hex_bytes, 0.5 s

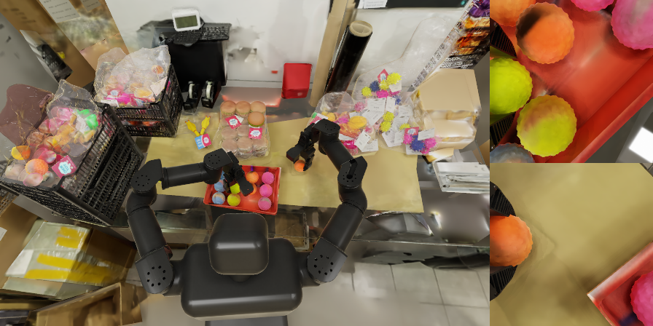R 269 1165 637, -1 99 -16, -68 11 72, 48. L -59 1163 519, 0 100 0, -83 1 -55, 60. Camera 1198, -1 87 49, 100 1 0

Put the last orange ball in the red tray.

8897B456880B7F27F8F427B585151D8057F37DF539
